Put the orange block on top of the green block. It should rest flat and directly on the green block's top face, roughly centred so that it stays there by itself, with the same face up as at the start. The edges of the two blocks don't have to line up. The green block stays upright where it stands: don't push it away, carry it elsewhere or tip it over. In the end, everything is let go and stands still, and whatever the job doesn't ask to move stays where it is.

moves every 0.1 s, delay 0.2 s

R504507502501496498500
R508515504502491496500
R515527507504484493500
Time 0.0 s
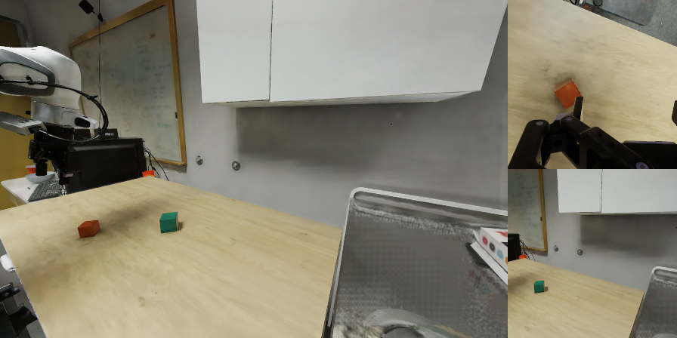C515 R356550375477597493405479522088e346442270

R521537509505479491500
R523543509506476490500
R523543509506475490500
R517532507505480492500
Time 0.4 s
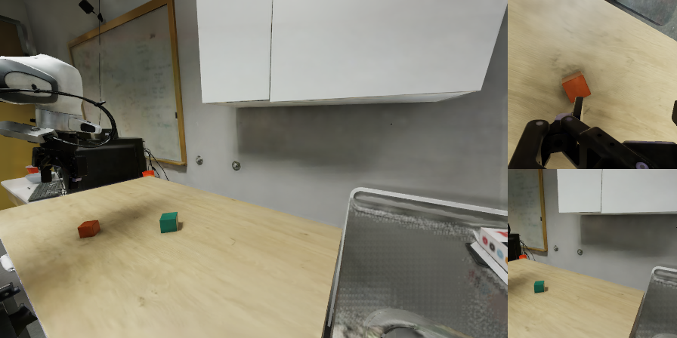C515 R359556376483598494402484509088e347441273

R514528507504482493500
R512523507504484493500
R512521506504485493500
R511519505504487494500
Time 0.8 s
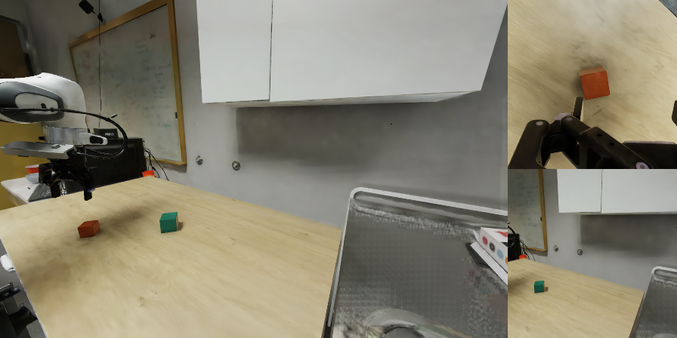C515 R364567378491600495401491490088e349441280

R508514504503489495500
R507512503503491496500
R506510503503493497500
R506510503503494497500
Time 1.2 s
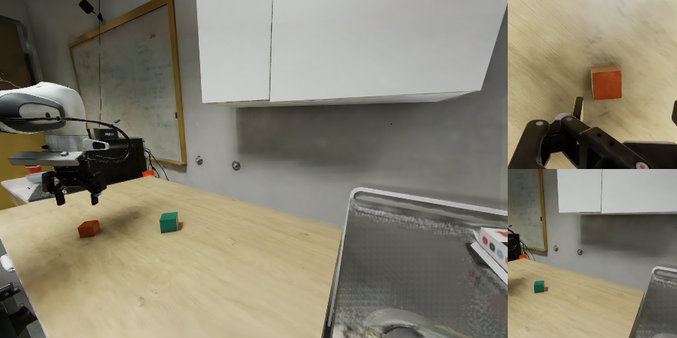C515 R366572379496600497402496479088e350441283

R506511503503494497500
R507511502502494497500
R506510502502494497500
R506507502502495498500
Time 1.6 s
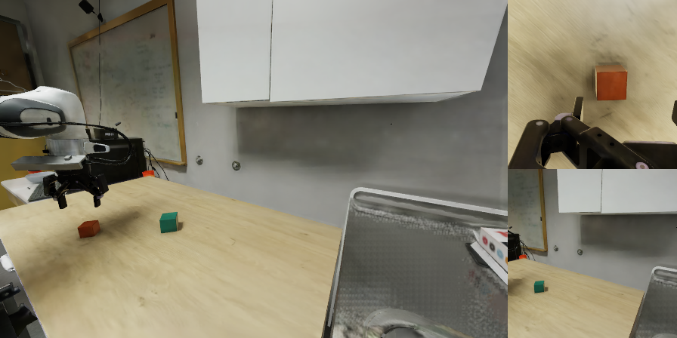C515 R367574380498600498403498476088e350441285

R505504502502496498500
R505502501502497498500
R505501501502497498500
R505501501502497498500
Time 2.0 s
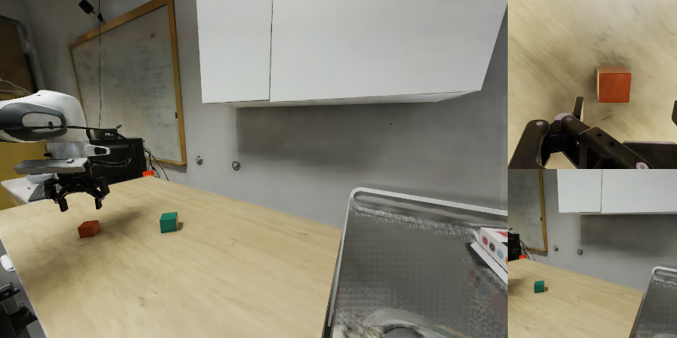C515 R368576380499600499404498473088e351441287

R504501501502497498500
R504501500
R503500499
R502499499
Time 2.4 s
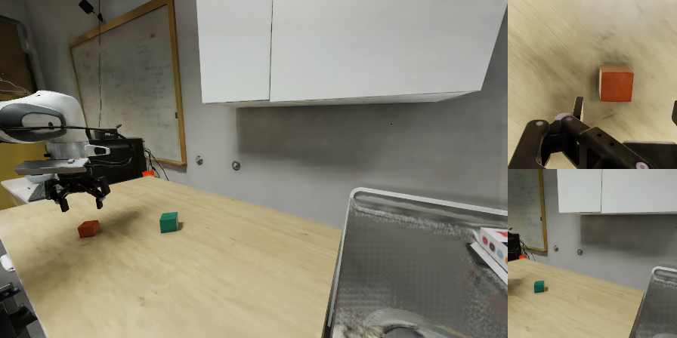C515 R368577381500600500404500471088e351441287

R502499499
R501499500
R501499500
R500499500
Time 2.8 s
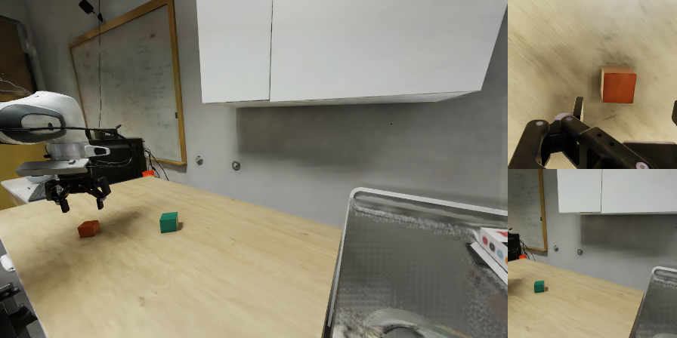C515 R369577381500600500404500470088e351441287

hold
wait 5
R500512500
R500523500500501500500
R499531500
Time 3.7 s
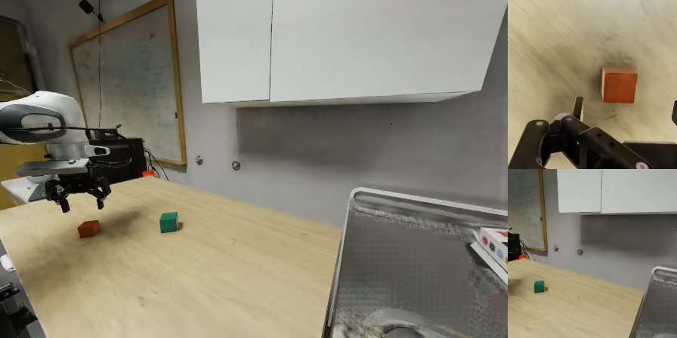C515 R369577381500600500404501470088e351441287

R499531501
R499530502
R500527504
R500524504
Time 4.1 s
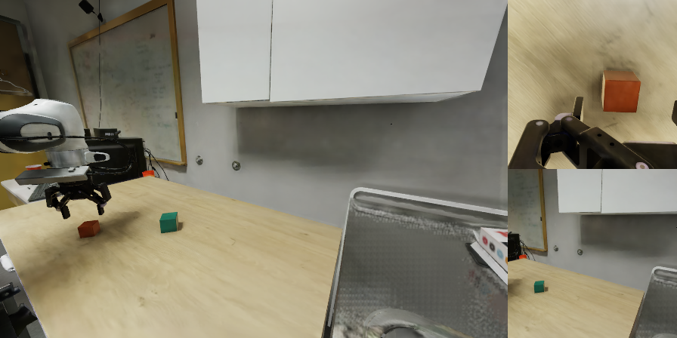C515 R369583380501600501405501470088e352441291

R500521503
R499519503498503501500
R499516503498503500500
R499516503
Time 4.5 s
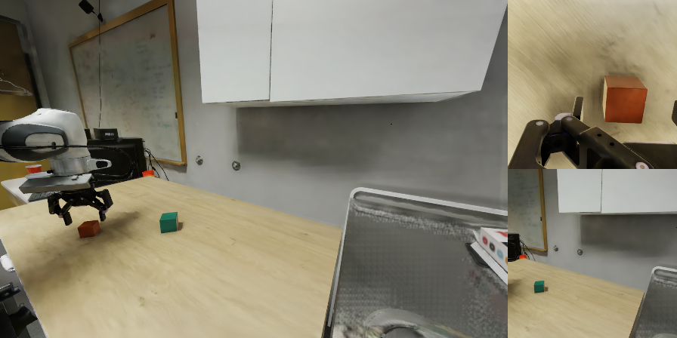C515 R369588380500600501405501469088e353442296

R499515504
R499515504
R500513504499503501460
R500510504499503501460
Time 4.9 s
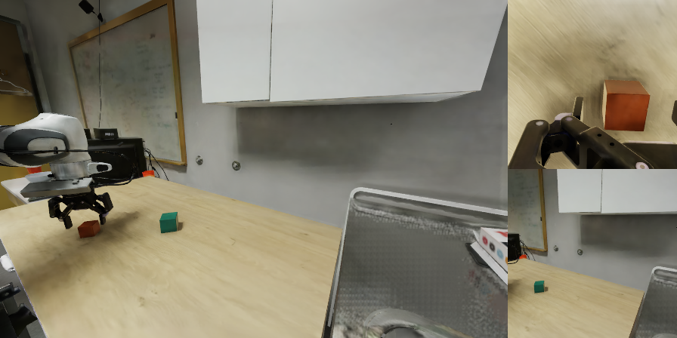C515 R369591380501600501405501469088e354442299

R500508504499503500460
R499506505499502500460
R499506505499502500460
R499506505499502500460
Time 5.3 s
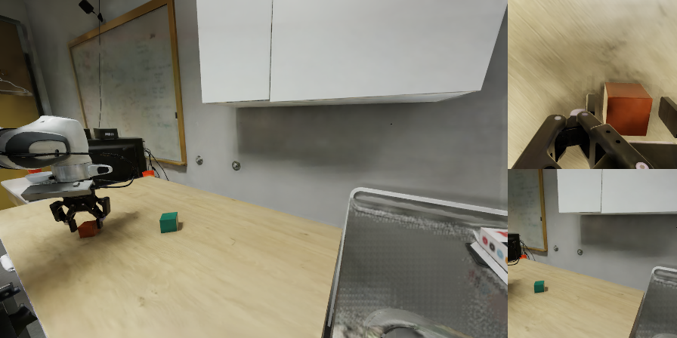C515 R369592380500600500405500470063e355443300

R500506505500502500460
R500505504500502500460
R500505503499501500460
R499505502499501500460
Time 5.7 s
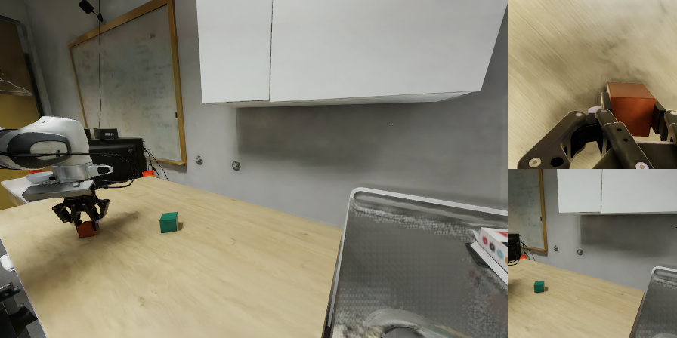C515 R369592380500600500404501470040e355443301

R499505502
R499505501
R499505501
R499505501
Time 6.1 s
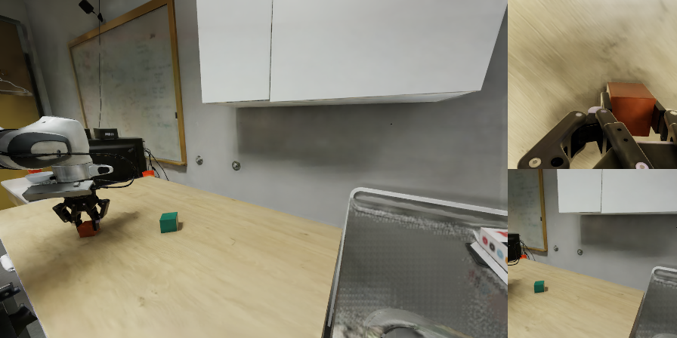C515 R369592381501600501404501471040e355443301

R499505501
R499505501
R499505501
R499504501
R499505501
R499505501
R499505501
R499505500
R499505500
R501491500
R503478501
R515459502
R527443501
R543436501
R553437499
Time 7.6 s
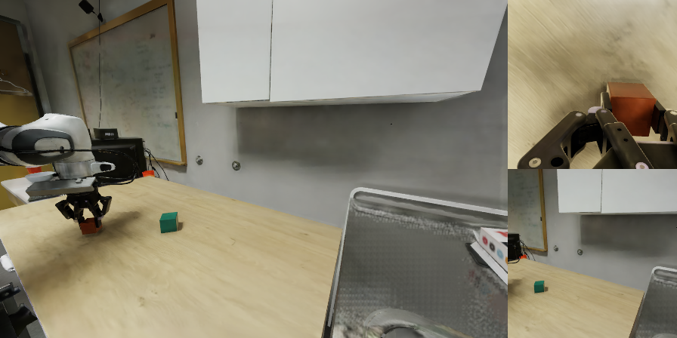C515 R371589383501600500404501472040e355443299

R553450498
R549463497499498502490
R545473498499498502490
R543480499498497502490
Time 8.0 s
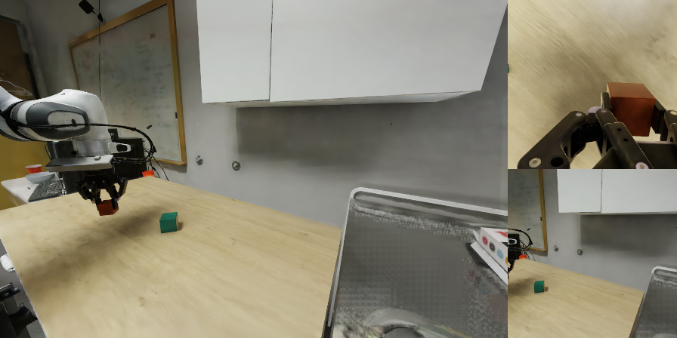C515 R386574385502600501404502474040e354441291

R544485501498497502490
R545488503498497502490
R546492504497497502490
R543495504497497503490
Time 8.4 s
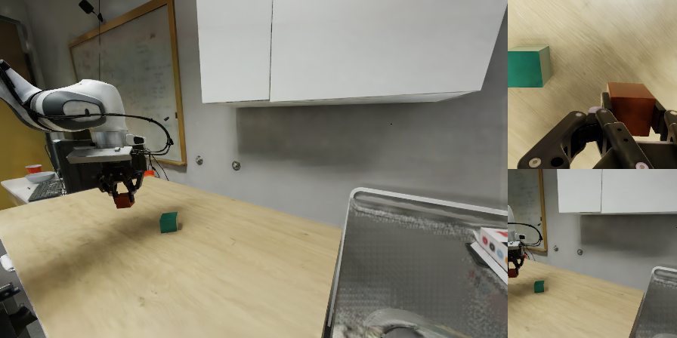C515 R400568386502600502403503474039e356441292

R538496503497497503490
R531497503498497503490
R520496502498497503490
R514496502498497503490
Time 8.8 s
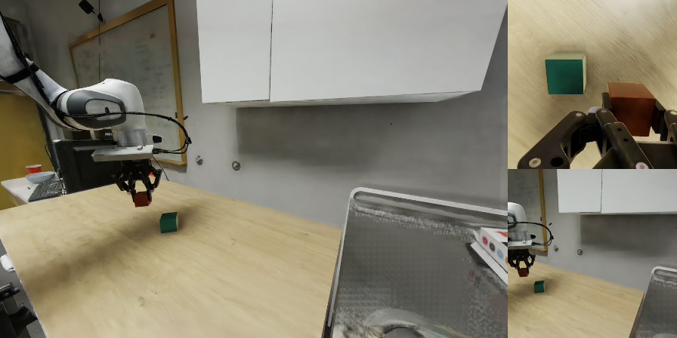C515 R414568387502600502403503474039e360443296

R510496502498497503490
R509495501499497503490
R509495500499497503490
R508495499499497503490
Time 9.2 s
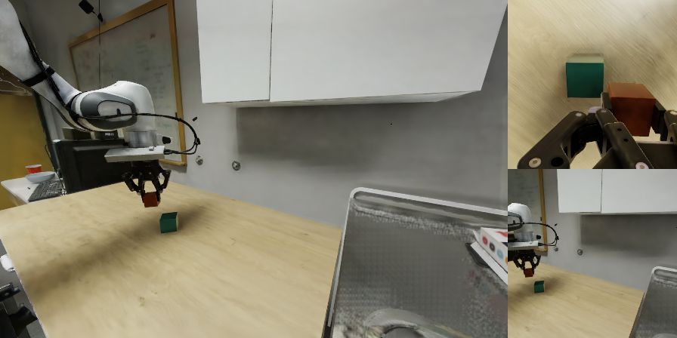C515 R420568388503600501404503474039e363444300

R507495500499497503490
R506495500499497503490
R505495500499498504490
R502495499499498504490
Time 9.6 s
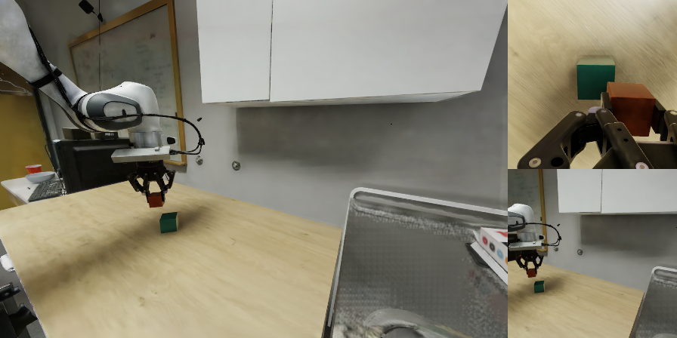C515 R423569389503600501404503473039e364444302

R499494499499498504490
R497494499499498504490
R495494499500497504490
R495493499500497504490
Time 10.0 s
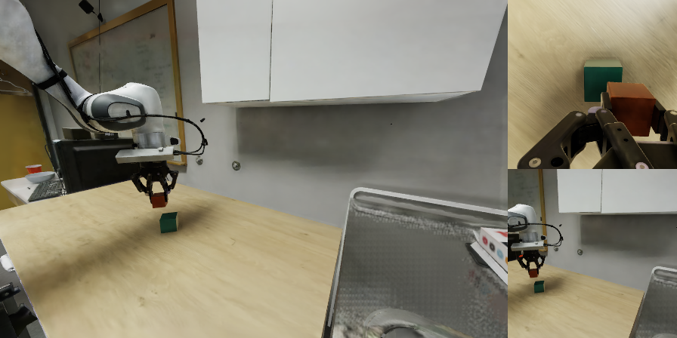C515 R426569389503600500404503474039e365445303

R495493499500498504490
R495494499500498503490
R496495499
R496496499
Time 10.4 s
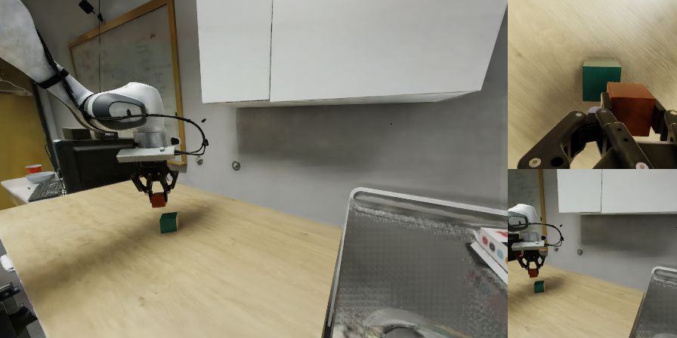C515 R425569389501600500404501472039e365445303

R496497499
R497498499
R497498499
R498499499
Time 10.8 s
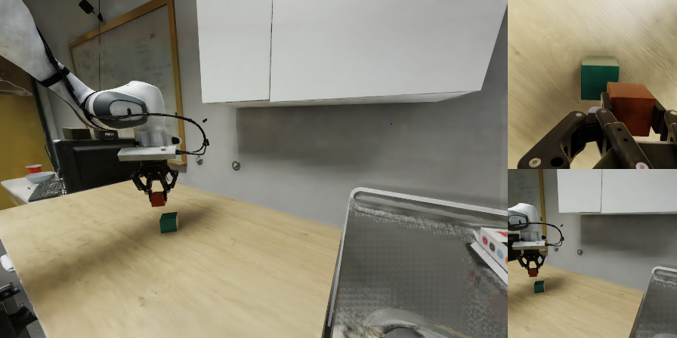C515 R425568389500600500404500471039e365445303

R498499499
hold
R499501498
R499501498
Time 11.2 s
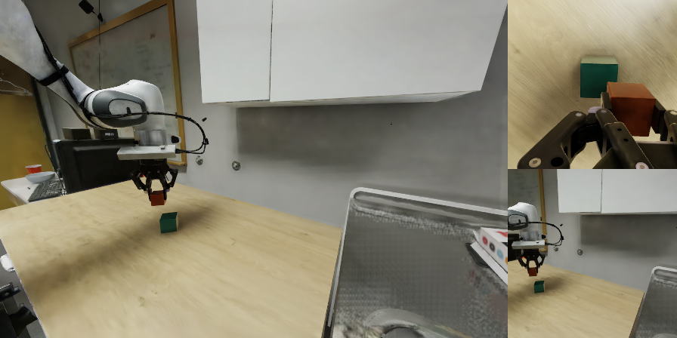C515 R425567389500600500404500471039e365445302

R499501498
hold
hold
hold
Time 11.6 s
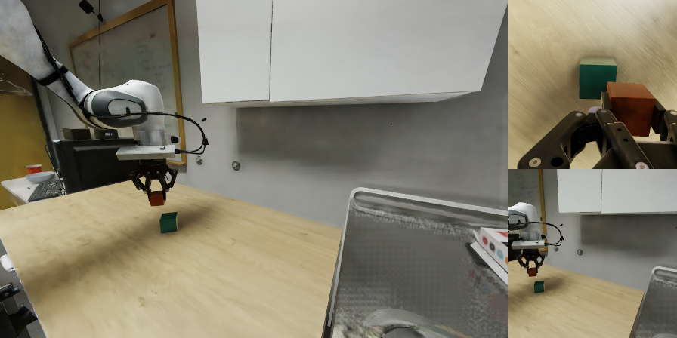C515 R424567389500600500404500471039e365444302

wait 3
R510508503
R518515505
R522518506
R522523508
R520525510
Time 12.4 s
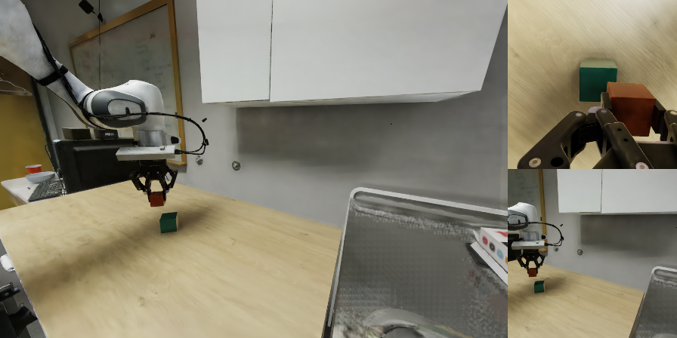C515 R425568388500600500404500472039e365445302

R517524511
R515521511
R514518510
R513516509
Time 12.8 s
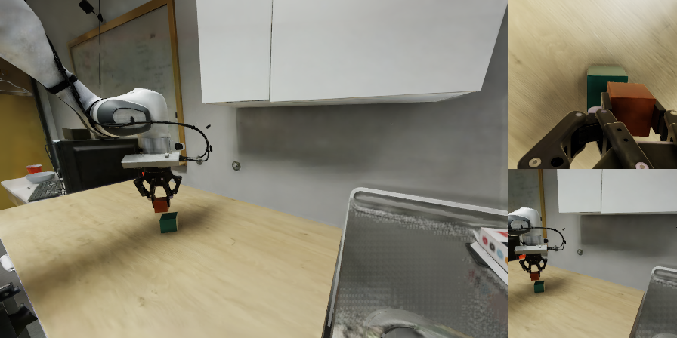C515 R428573388500600499404500472039e367446306

R512515509
R511514508
R511514508
R510513508
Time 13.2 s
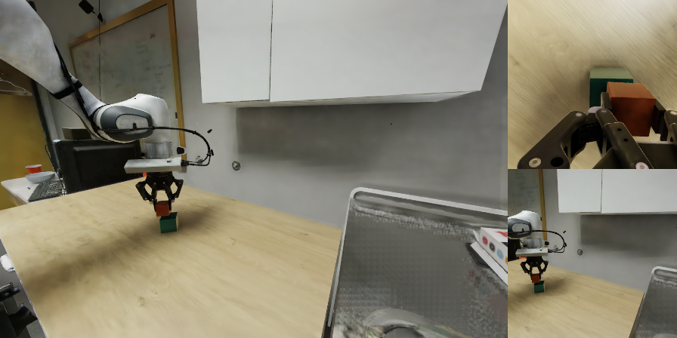C515 R428576388500600499404500472039e368447308

R510512508
R510510508
R510508508
R510507508
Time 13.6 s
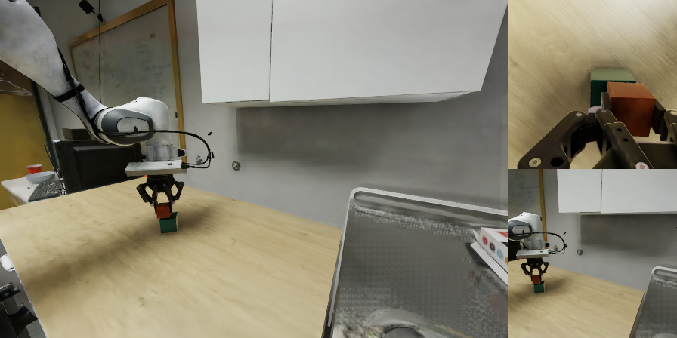C515 R429578388500600499404500472039e369447309

R510507508
R508506507
R505505505
R502503504
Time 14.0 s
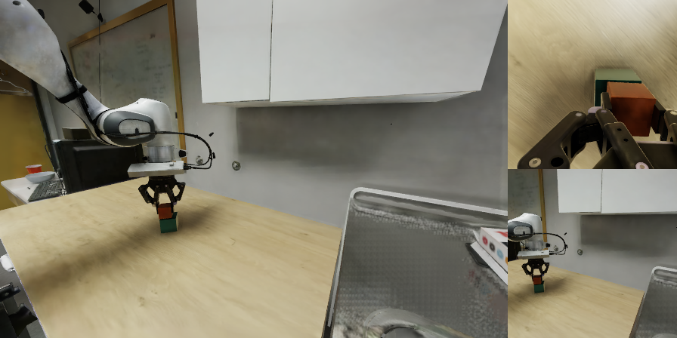C515 R430579389500600500404500472039e370448310

R499503502
R498502500
R498502499
R498502499
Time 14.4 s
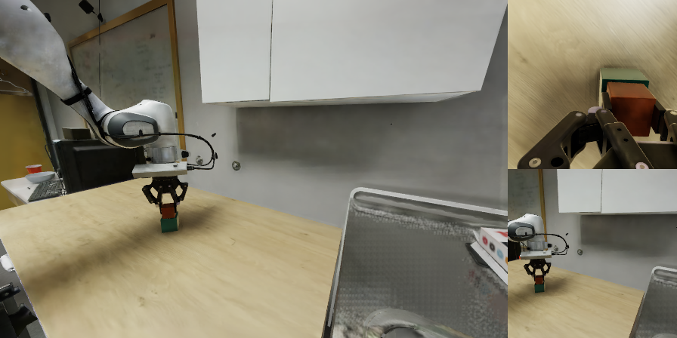C515 R432580391500600500404500471040e371449311

R498502499
R498501499500501500540
R498500499500501500540
R498499499500501500540
R499498499500501500540
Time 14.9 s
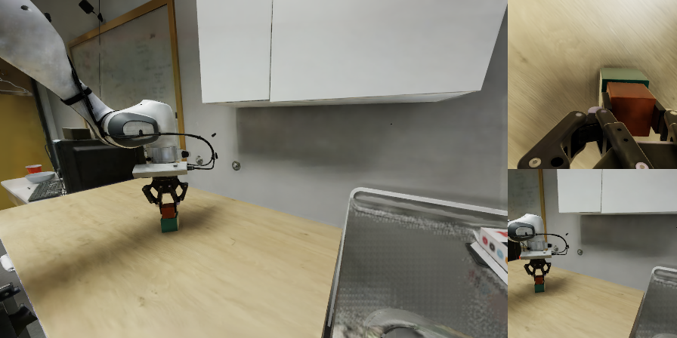C515 R431580391500600500404500471043e371449312

R500482499500501500533
R501468499500501500524
R501446499500501500516
R499427496500501500507
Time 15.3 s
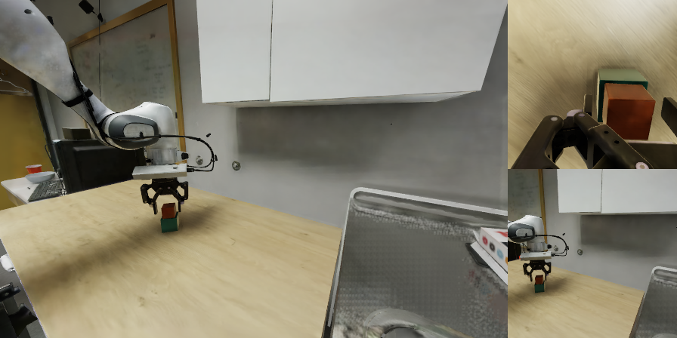C515 R431581391500600500404500471076e371449312

R497436493
R496452490
R496473488
R497486488
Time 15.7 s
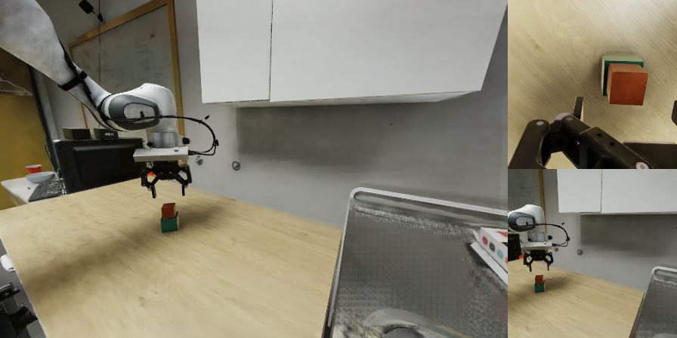C515 R432567393500600502404500471088e368447307

R497491488497501500500
R497492488497501500500
R498491490
R500491492
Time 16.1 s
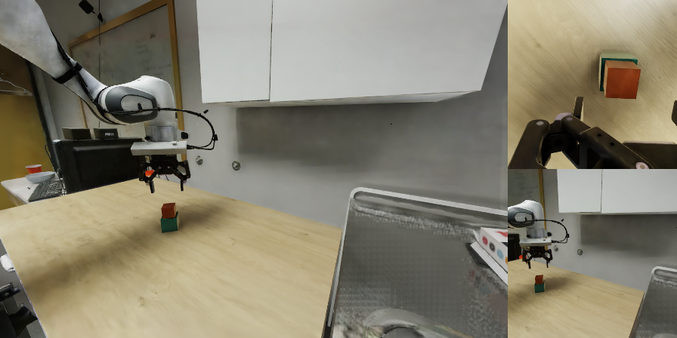C515 R431564392499600502404500471088e367446305

R501493494
R500496496
R500500498
R499502499
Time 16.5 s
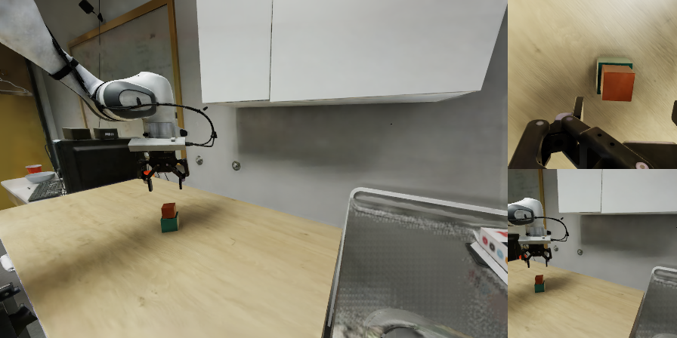C515 R431562391500600500404500471088e366445303

R499503501
R500502502
R500501502
R500501503
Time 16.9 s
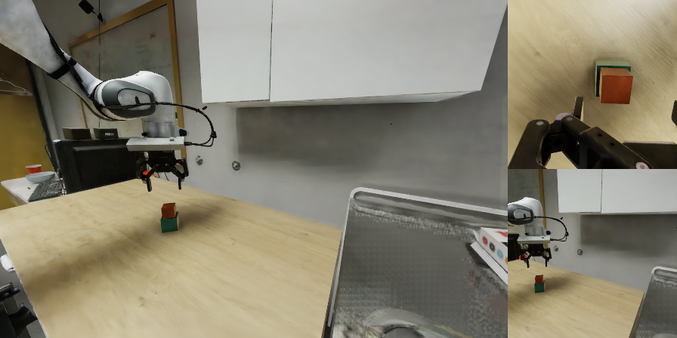C515 R431562390500600500404499472088e366445303

R500501503
R501501503
R501501502
R501501502
R502501502
R502501502
R502501502
R502501502
R501501502
R501501502
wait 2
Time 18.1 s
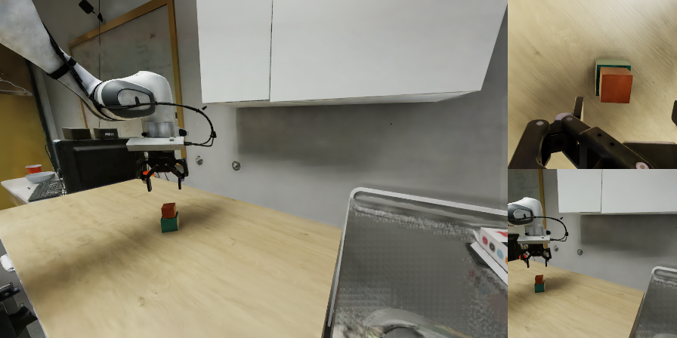C515 R431562390500600500404500472088e366445303

hold
hold
hold
hold
hold
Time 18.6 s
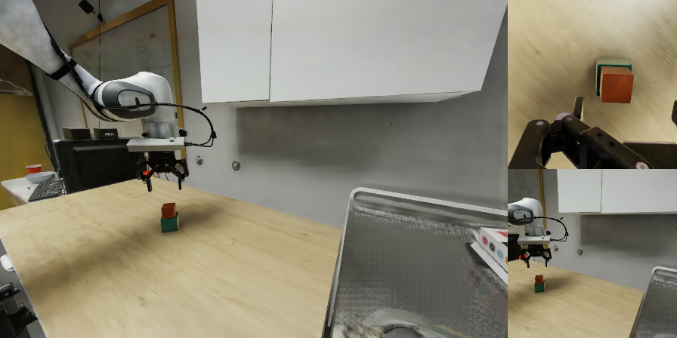C515 R431562390500600500404500472088e366445303

hold
hold
hold
hold
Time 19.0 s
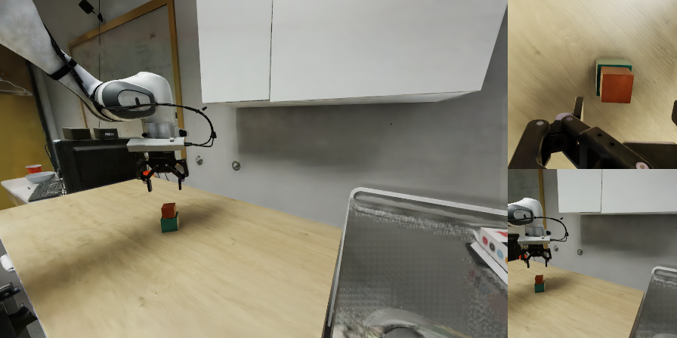C515 R431562390500600500404500472088e366445303

done
